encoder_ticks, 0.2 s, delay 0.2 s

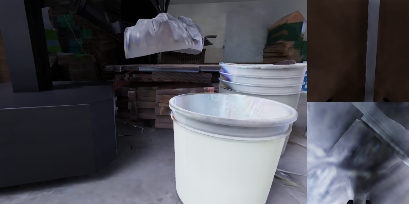R joints -87 41 81 -125 -85 -49 84, 384 -120 528, 22 17 -96, 57 -82 -1, 8. L joints 66 -39 -50 32 77 79 -66, 510 556 351, 0 11 -99, 100 3 1, 35. Camera 191 -735 352, 24 94 -24, 97 -25 0
1061,2517,2968,624,1083,1496,3002,8,2803,1602,1481,2415,2926,2942,1293,35

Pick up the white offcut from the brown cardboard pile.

994,2530,3004,621,1020,1502,2964,0,2799,1605,1479,2414,2927,2938,1292,34
